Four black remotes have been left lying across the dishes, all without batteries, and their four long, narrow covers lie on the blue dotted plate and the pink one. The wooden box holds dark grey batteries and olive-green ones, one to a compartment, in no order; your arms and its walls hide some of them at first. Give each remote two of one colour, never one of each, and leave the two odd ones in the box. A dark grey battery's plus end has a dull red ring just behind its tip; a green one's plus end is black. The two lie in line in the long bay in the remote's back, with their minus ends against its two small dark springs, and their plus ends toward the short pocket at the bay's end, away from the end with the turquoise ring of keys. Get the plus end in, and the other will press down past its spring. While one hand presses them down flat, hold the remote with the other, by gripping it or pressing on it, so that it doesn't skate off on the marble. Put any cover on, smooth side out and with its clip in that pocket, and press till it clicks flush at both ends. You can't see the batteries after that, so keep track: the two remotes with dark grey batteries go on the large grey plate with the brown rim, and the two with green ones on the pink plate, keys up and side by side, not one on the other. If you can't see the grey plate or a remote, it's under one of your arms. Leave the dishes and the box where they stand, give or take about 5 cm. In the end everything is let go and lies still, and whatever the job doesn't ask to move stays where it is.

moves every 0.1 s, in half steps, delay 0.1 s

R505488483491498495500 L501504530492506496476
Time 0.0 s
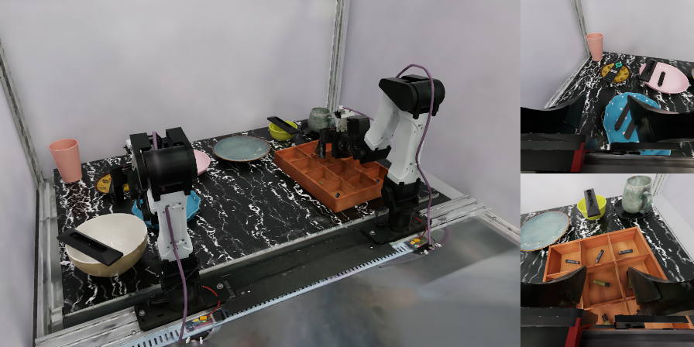C530 R559656561468526591595506532084 L411639484435503576576501565085

R508476468481496490500 L505506560484512493476
R512464457476494486500 L505506589477518490483
R511454453473494486460 L509500606476522489500
R511468450468494482460 L513506605471524487500
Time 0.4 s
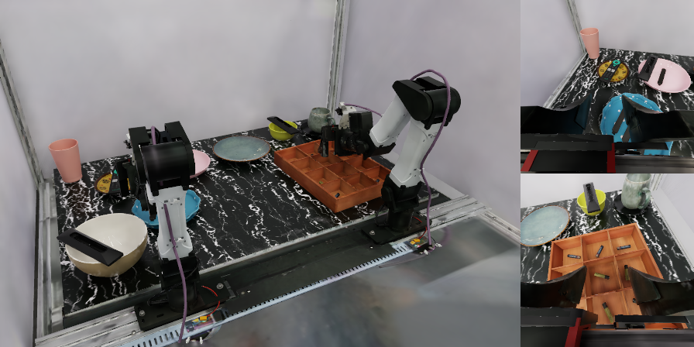C530 R561650556468532589595505532073 L410639494439512578579504561061

R513484443461492480467 L517516600469526487500
R515492436457492478494 L518520599467526485500
R513488433457490478500 L520520597466526486500
R513482433461490480500 L521520596466526486500
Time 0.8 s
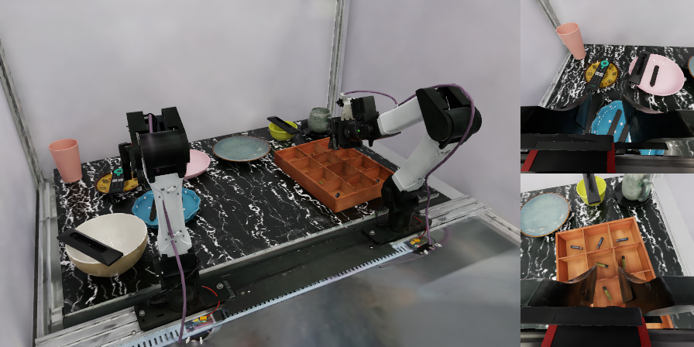C530 R563647549470549582594502533041 L411641509448527581585506553061

R512478429461490480500 L521518596466528486500
R512476426462490482500 L522518593466528486500
R510474427462490482500 L522518590466526486500
R513472427463490483500 L523518589466526486500
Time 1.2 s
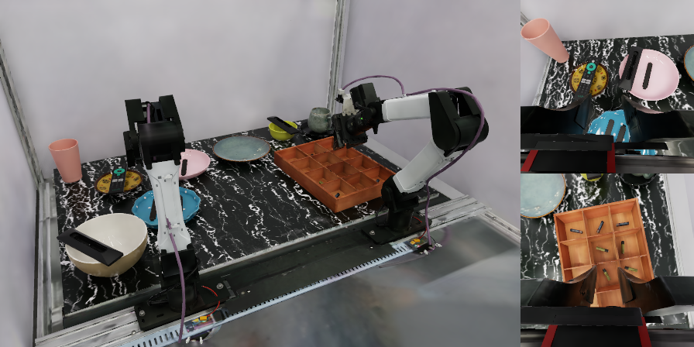C530 R566643539473566570593500536041 L412643526460543581591507541061

R515470426465490482500 L525518588466528486500
R515468426465490482500 L524518586466528486500
R510474443474492487500 L522520585466528486500
R507482461484494493500 L526520579466526486500
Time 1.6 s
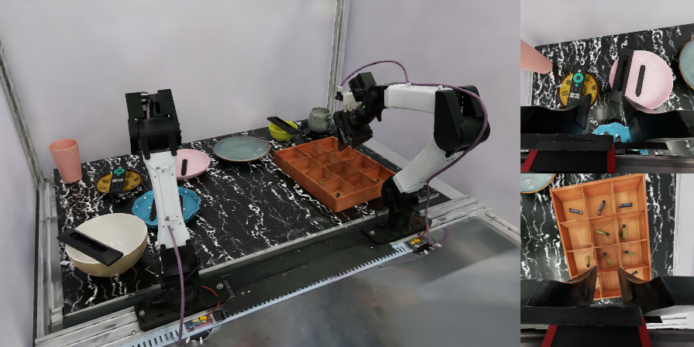C530 R568639532476576560592498539041 L412644540470555578595507532061

R504492476491496495500 L527520568466526486500
R500490487496496498500 L528518547470522488500
R495484497 L526526528474518490500
R493482501 L524532517478516492500
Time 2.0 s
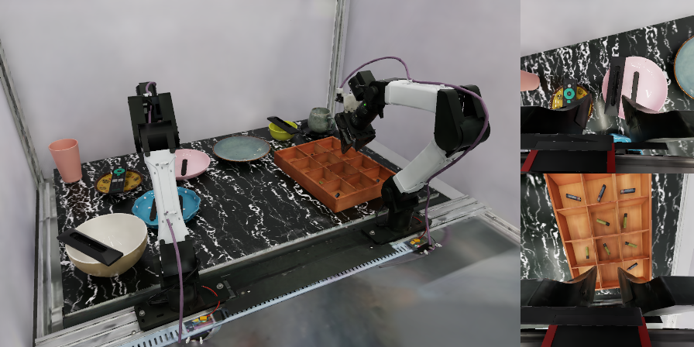C530 R569640529478580555592498539041 L413646551480565573597505523061

R491482502 L521532516481514492500
R494486502 L519526518487514493500
R496492501 L518518516491512495500
L519510513493512495500
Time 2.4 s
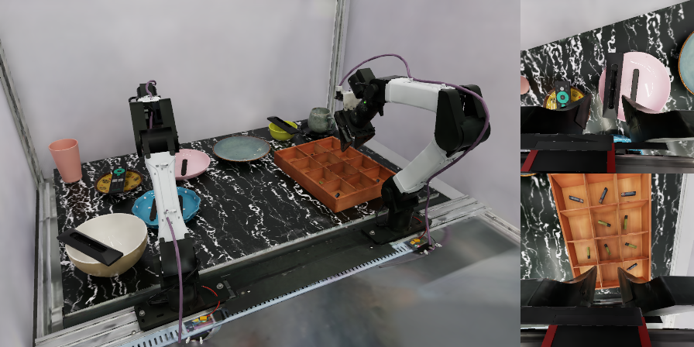C530 R568638529477580556591498541041 L414652553484572568598503519061

L515504516495512497500
L514502520496512498500
L514506520495510497500
L516506513496510498500
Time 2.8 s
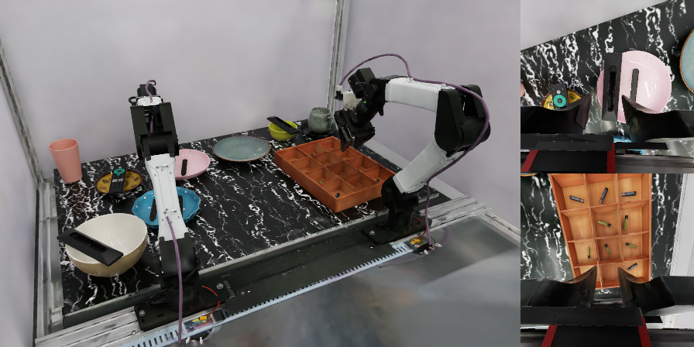C530 R568638529477580556591498541041 L414653555487574566599503516061

L516502507497508497500
L515498503499508498500
L515494506502506499500
L513492507502506499500
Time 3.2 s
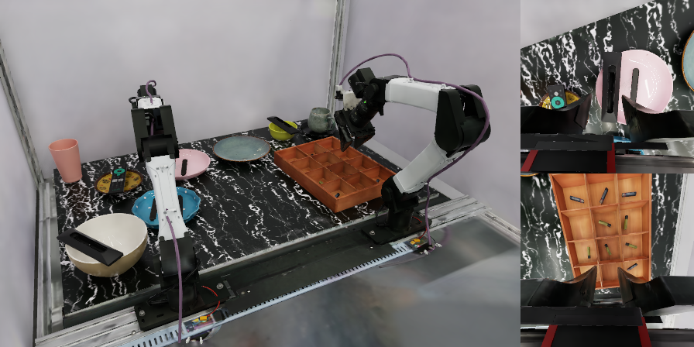C530 R568638529476579556591498541041 L415655555488575565599502515061

L512492508502506499500
L512490508
L506492508
L503498503
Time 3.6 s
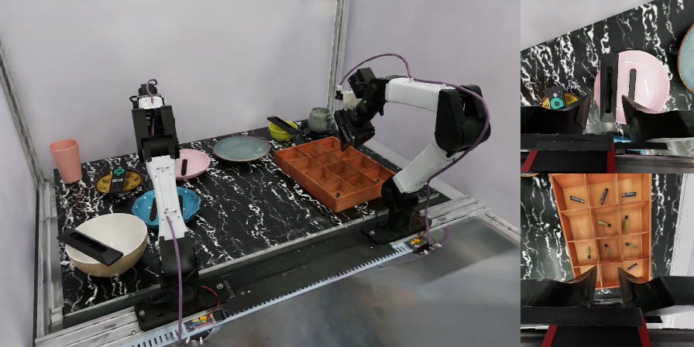C530 R568638529476579556591498541041 L416653556490575566599502513061

hold
L499504498
hold
hold
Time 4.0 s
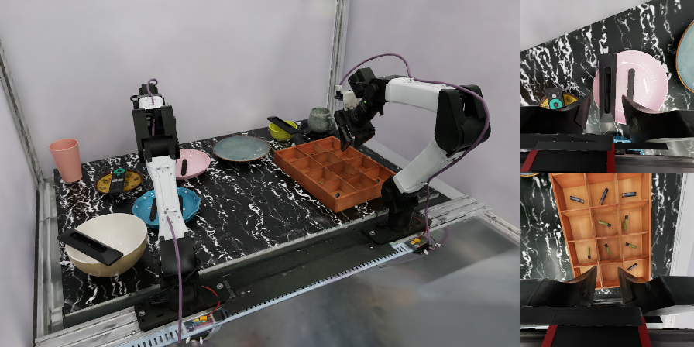C530 R568638529476579556591498541041 L417654556491575565599502512061

hold
L498498501
L498498501
L498498501
L498498501
R480506516499486496500 L499510493
R460512530497470493500 L501524486503498500500
R443518544495458491481 L501536486
R435522550494450489481 L500528490
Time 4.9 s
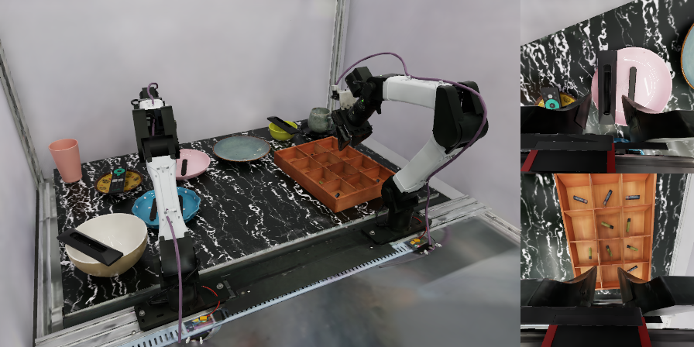C530 R564639532474581552587497549035 L418663553492579561599501512061

R432520550497448490487 L495488509514498504500
R431516551500446490500 L490474516518498506500
R431518551498446491500 L493476511514498504500
R434522549498444491500 L492480506511498504500
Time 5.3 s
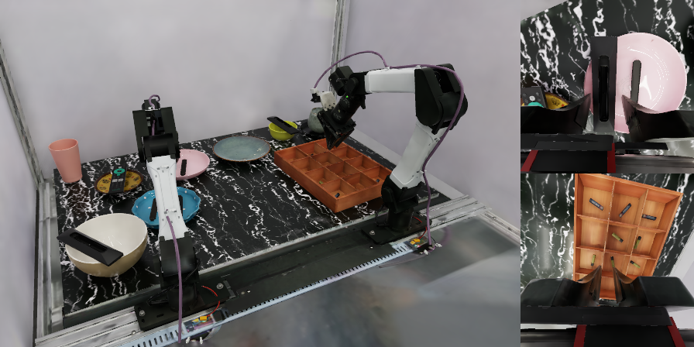C530 R554642539467585542572494569022 L418667553492577563599500512061

R434524546497444490500 L491476502509496505500
R434526543497444490500 L493476501508496504500
R435526540494444489500 L493474498508496504500
R438528535490444488500 L493470498505496503500
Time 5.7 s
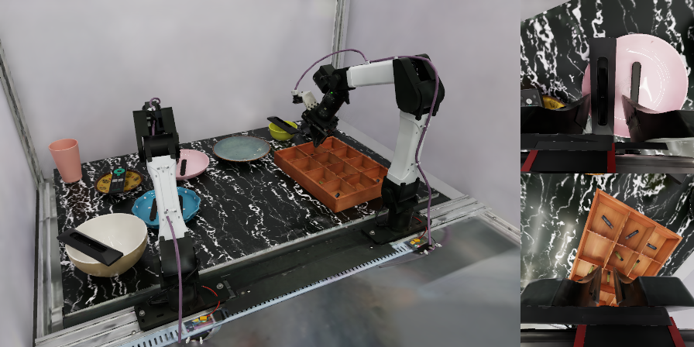C530 R544643549461586533552491585022 L418668554492576564599501511061

R443532528489444486500 L492470496505496503500
R446536523487444484500 L492468496505496503500
R448538519485444484500 L492468496505496503500
R450538518483444483500 L493470501505498503500
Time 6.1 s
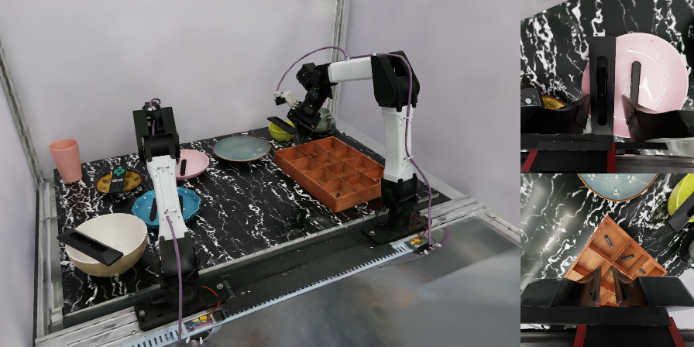C530 R533645557459588522528490595022 L418667553491576564599501512061

R454542514483446483500 L494476505507498502500
R464546503483450483500 L498490504
R478544492482458484500
R492546484481466487500 L502508499
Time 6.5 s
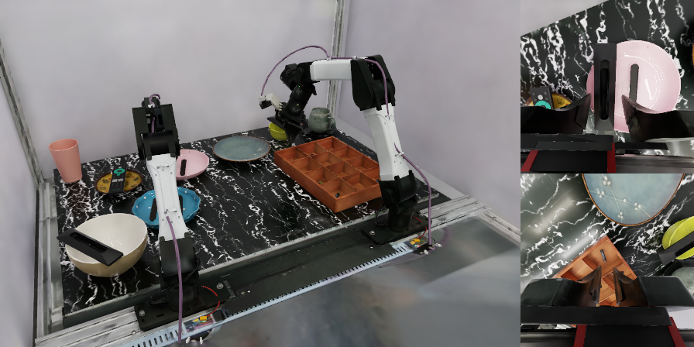C530 R524649564460591511505490599022 L417663554490574566599502513061

R501546479483474488500 L500506500
R507548474484480490500 L500506500
R505544475485484491500 L501506502
R504542479487486493500 L501506502
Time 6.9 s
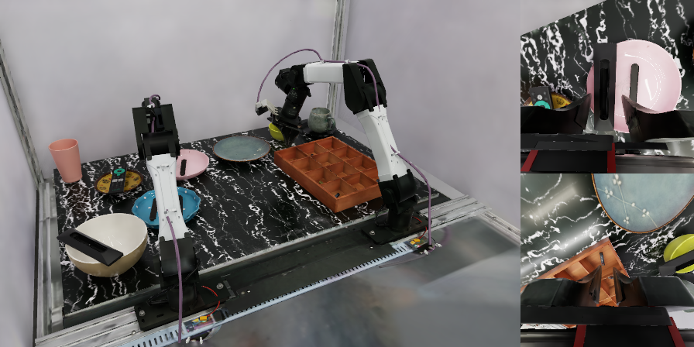C530 R524652564463593505495492600022 L417663554490574566599502513061

R502542480485486494500 L502506499
R503542482485488494500 L500506500
R502540480485488494500 L500506500
R504532479486492496500 L500506500
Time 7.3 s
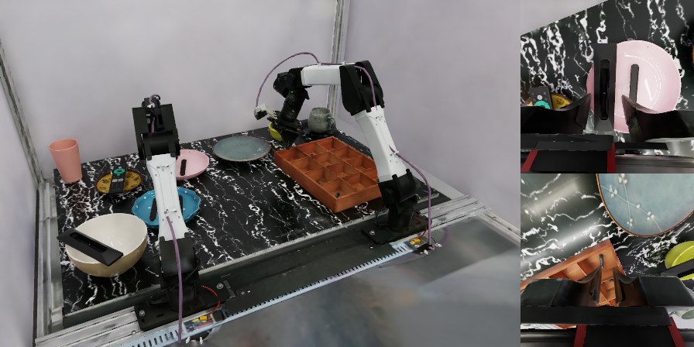C530 R523656565464593503489493599022 L417663554490574567599502513061

R505526478486494496500 L502506499
R505522478487496497500 L502506499
R505520478487496497500 L502506499
R505522478487498497500 L500506500
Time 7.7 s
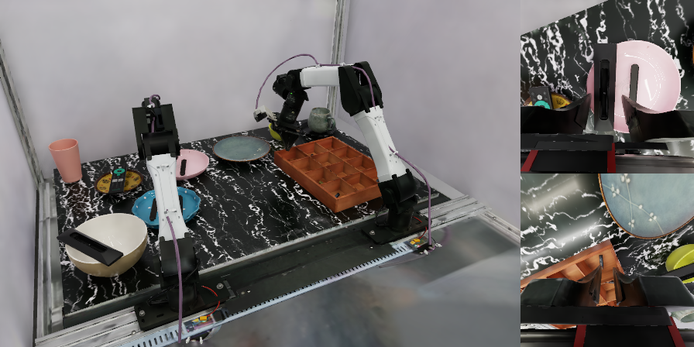C530 R523656565464593502488493599022 L417663554490574567599502513061

R508522478487498497500 L500506500
R506520479489498496500 L502506499
R508520481489498496500 L500504500
R507516487492500496500 L500504500
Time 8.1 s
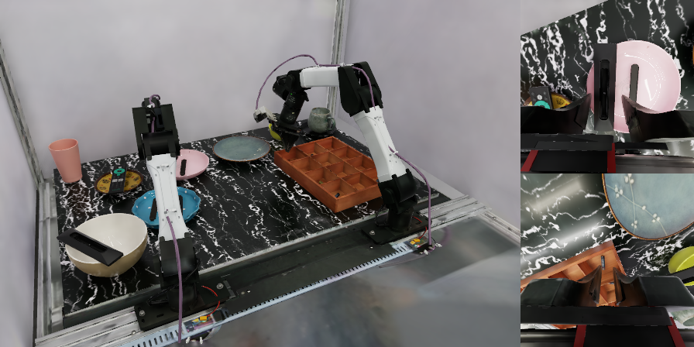C530 R523658563464593499487496599022 L417663554490574567599502513061

R505510491 L500504500
R503504495 L502504499
R503502497 L502504499
L500504500
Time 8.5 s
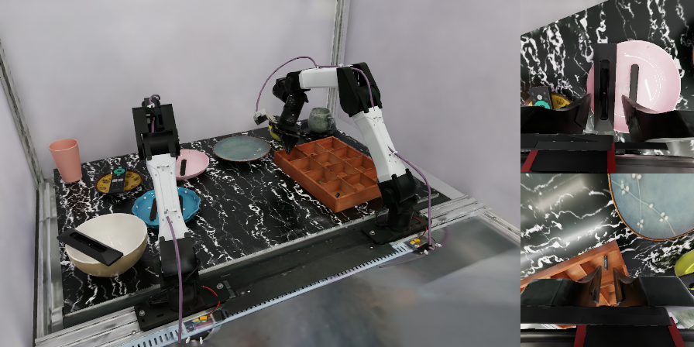C530 R523659562465594497487499599022 L417663554490574567599502513061

L500504500
L500504500
L502504499
L500504500
L500504500
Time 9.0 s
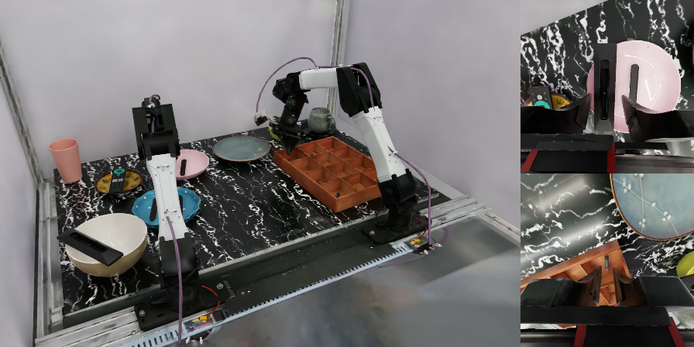C530 R524659562466594496487499599022 L417663554490574567599502513061

R500520500501500507500
R500542500500502516500 L500502500
R498548501500502516500 L500502500497500500467
R491528518508502516500 L500502500499500498467
R482502535515502519500 L501500502499500498477
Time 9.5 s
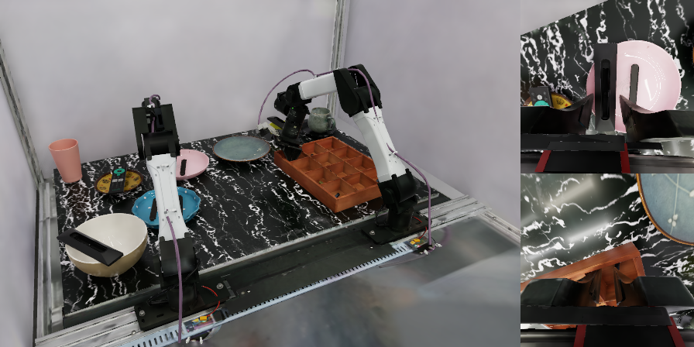C530 R525670556465593489486506599022 L417664554490574567599502513044

R485500535515502516500 L500500500497500500485
R487498529513502513500 L502500499497500500485
R490502526510502510500 L502500499499500498485
R494506521508502507500 L499500496
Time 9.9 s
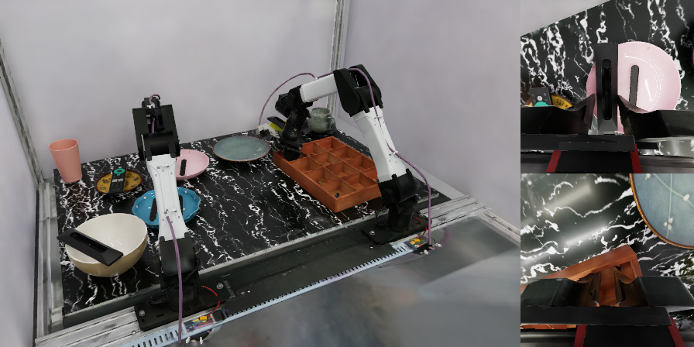C530 R524671558462592492487503599022 L417664554490574566599502513044

R498512517505502503500 L502500496
R500512516 L502486499
R501510514 L503472500
R501510514 L500444503
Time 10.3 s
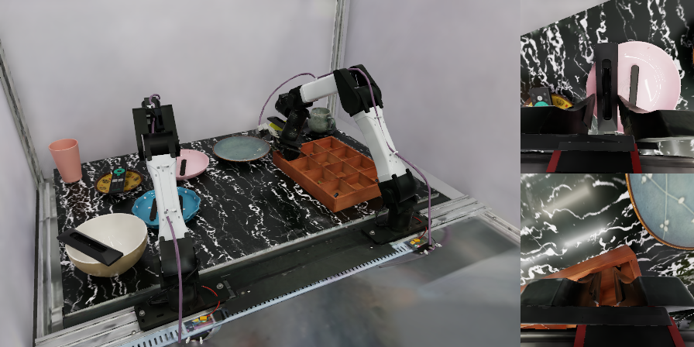C530 R524671559461592493487502599022 L418662554490575565599502513044

R501510514 L499418508
R501510514 L521418494504506502490
R501510514 L546432471503510500490
R502510512 L555456453500512500490
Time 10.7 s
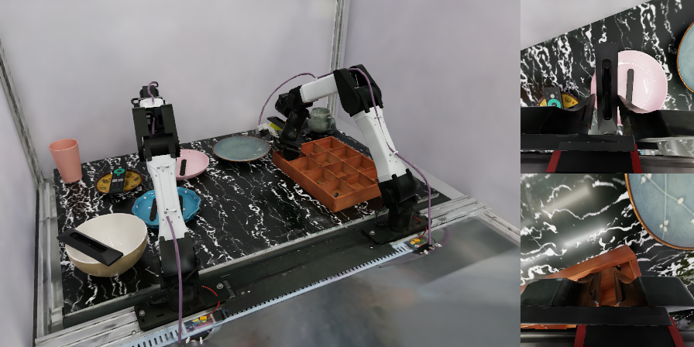C530 R523671559461592493486501599022 L418656554490576565599502513044

R502510512 L571450448504516502490
R503510510 L578432460514520504490
R505510506 L581430463519522505490
R505510503 L555430486523518507490
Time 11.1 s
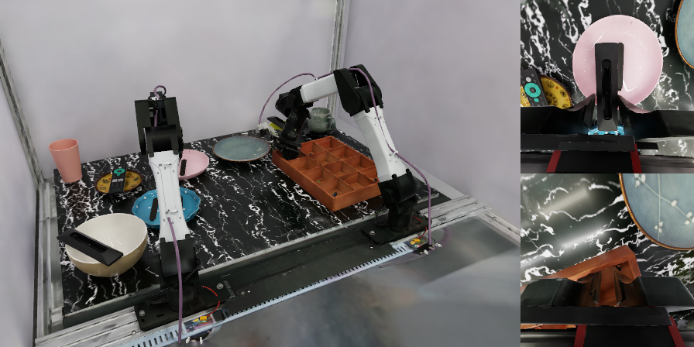C530 R523671560459591495487499599022 L429658542497581558600499507044

R506510501 L552438488523518507490
R507510499 L554446484523518507490
R507510499 L566454467521520506490
R507510499 L558450479521518506490
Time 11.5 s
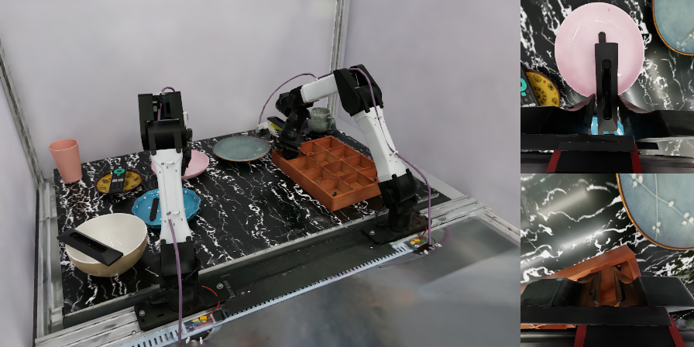C530 R523671561459591495487499599022 L438658535500581559600499501044

R506510498 L560442485525520505490
R506510498 L558444486525520505490
R506510498 L567454469522520505490
R506510498 L556454480519518505490
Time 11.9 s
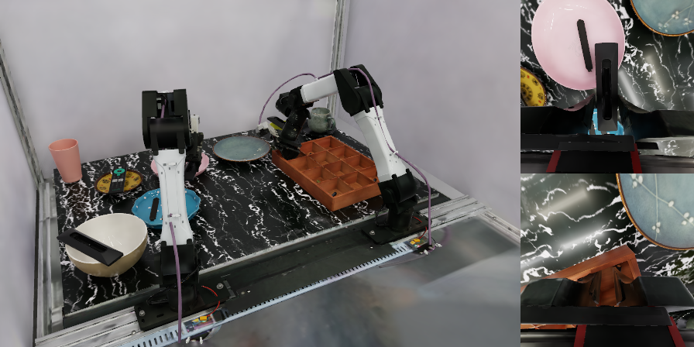C530 R523671561459591495487499599022 L447657529505580560600499494044

R506510498 L559454481521518504490
R506510498 L559456481521518504490
R506510498 L568464463521520504490
R506510498 L557462475518518503490
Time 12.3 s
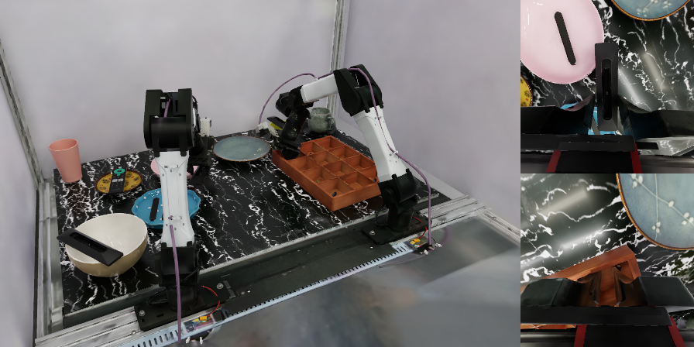C530 R523671561459591495487499599022 L458657521510580560599499485044

R506510498 L558460476521518504490
R506510498 L558460479523516502490
R506510498 L569470462520518502490
R506508498 L555468473517516502490
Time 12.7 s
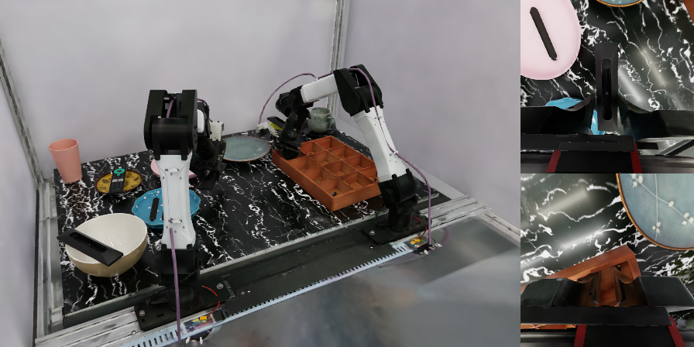C530 R523671561459591495487499599022 L468657514515579559597499477044

R506510498 L556466477520516502490
R506510498 L554468477520514502490
R506510498 L565474460517516502490
R506510498 L554472472517512502490
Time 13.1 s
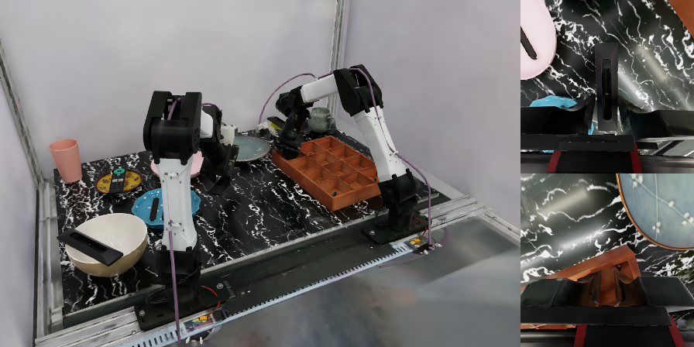C530 R523671561459591495487499599022 L477657508520579558595500468044

R506510498 L554478474517510499490
R506510498 L549488475517508499490
R506508498 L558500466517510499490
R506510498 L545492476517508499490
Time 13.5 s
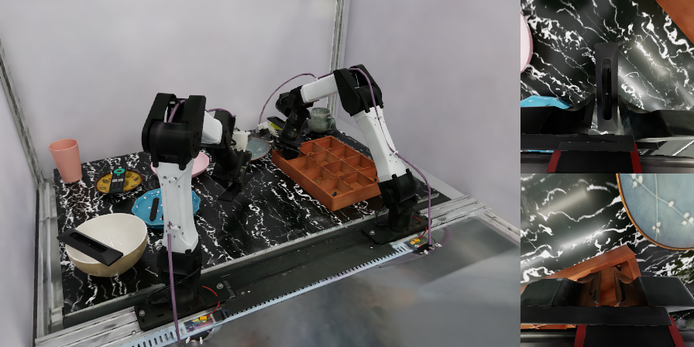C530 R523671561459591495487499599022 L484660502523579557593500463044

R506510498 L529502494519508498490
R506510498 L512506511519504498490
R506510498 L504516515519504498490
R506510498 L506522513516504497490
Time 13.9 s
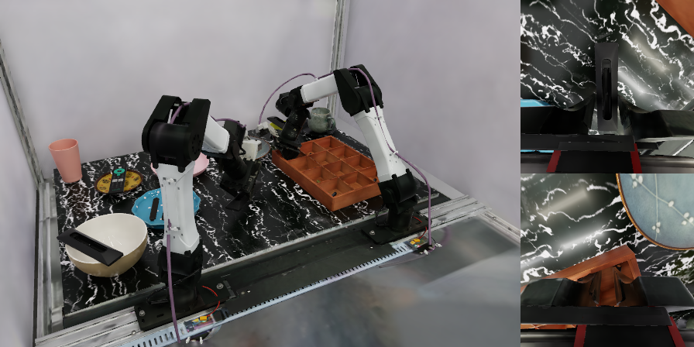C530 R523671561459591495487499599022 L489663499526578557591500459044

R506508498 L504524515514504499490
R506508498 L504524512513504500490
R506510498 L504518512513504500490
R506510498 L502510512513504500490
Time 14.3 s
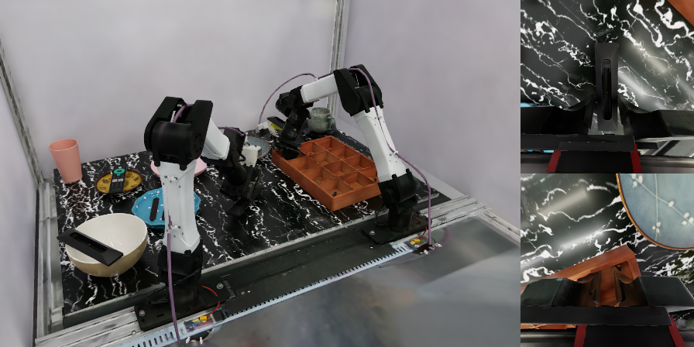C530 R523671561459591495487499599022 L489667499527577558591500459044

R506510498 L500510513512502498490
R506510498 L499512511510502500490
R506510498 L502516509510502500490
R506510498 L502514506508504501490
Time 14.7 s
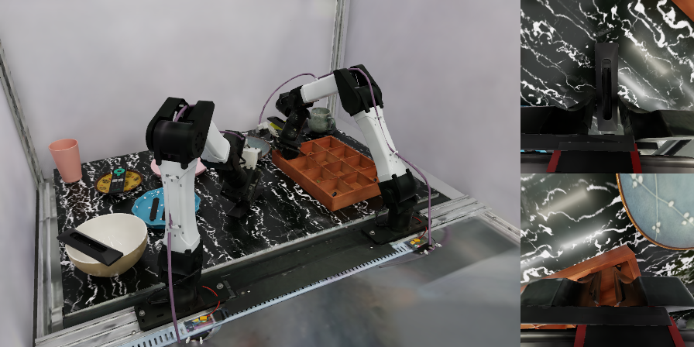C530 R523671561459591495487499599022 L489670500527576559591500459044

R506510498 L502506506510504500490
R506510498 L501500507510502500490
R506508498 L499500506508502501490
R506510498 L501500504508502501490
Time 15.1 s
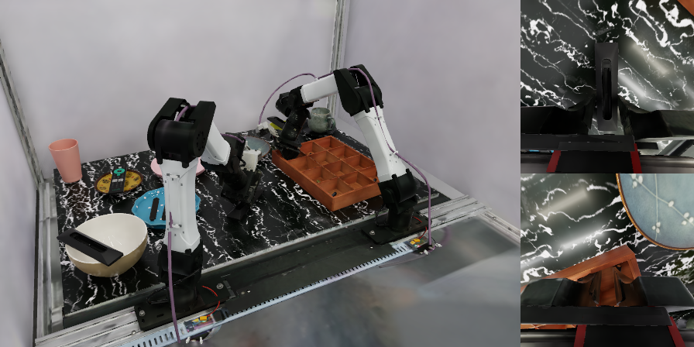C530 R523671561459591495487499599022 L489670500527576560591500459044

R506510498 L499500506508502501490
R506510498 L498500504507502499490
R506510498 L498498504506502501490
R506510498 L498496504
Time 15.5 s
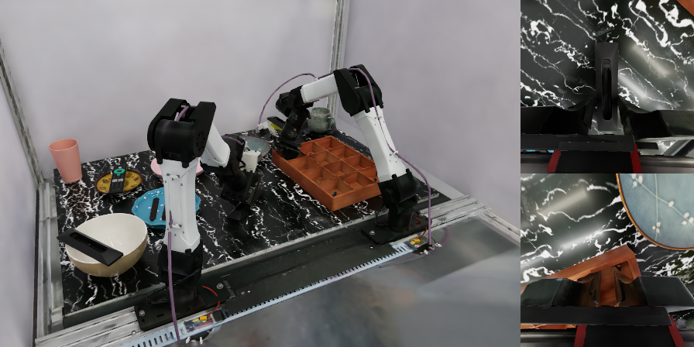C530 R523671561459591495487499599022 L489671500527574561591501458044

R506510498 L503494503
R506510498 L501496502
R506508498
R506510498
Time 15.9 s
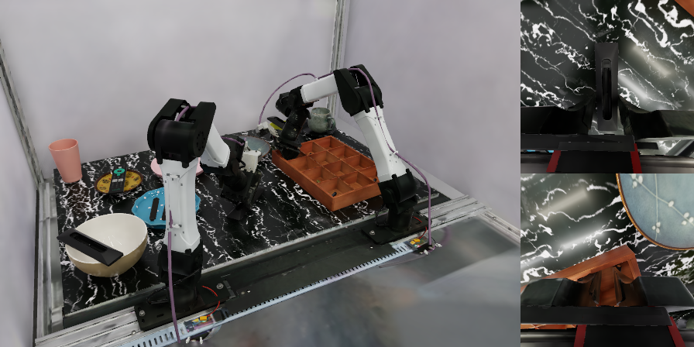C530 R523671561459591495487499599022 L489671501528574562590502457044

R506510498
R504506499 L500498500500500500519
R501502502 L500498500500500500519
R500488503 L500498500500500500517
R498474504
